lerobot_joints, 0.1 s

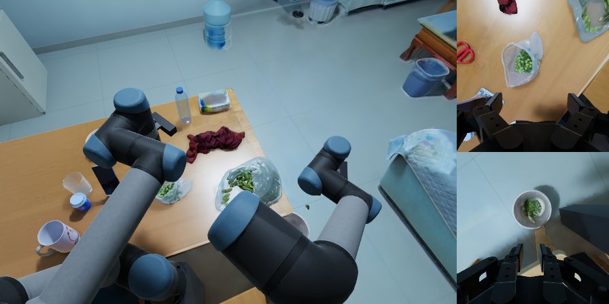R joints -225 -109 142 -124 -90 61, 297 -344 105, 0 0 -100, -96 28 0, 23. L joints -205 -116 116 -89 -89 18, 328 226 299, -2 2 -100, -68 -73 0, 85. Camera -116 11 1027, 55 -3 -84, -6 -100 0
{"right_j1.pos": -225.2, "right_j2.pos": -108.5, "right_j3.pos": 142.5, "right_j4.pos": -123.8, "right_j5.pos": -90.2, "right_j6.pos": 60.8, "right_grip.pos": 27, "left_j1.pos": -205.1, "left_j2.pos": -116.0, "left_j3.pos": 116.3, "left_j4.pos": -88.6, "left_j5.pos": -89.4, "left_j6.pos": 17.5, "left_grip.pos": 100}

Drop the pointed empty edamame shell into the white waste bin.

{"right_j1.pos": -216.6, "right_j2.pos": -110.8, "right_j3.pos": 143.3, "right_j4.pos": -120.5, "right_j5.pos": -90.3, "right_j6.pos": 73.4, "right_grip.pos": 27, "left_j1.pos": -205.1, "left_j2.pos": -116.0, "left_j3.pos": 116.3, "left_j4.pos": -88.6, "left_j5.pos": -89.4, "left_j6.pos": 17.5, "left_grip.pos": 100}
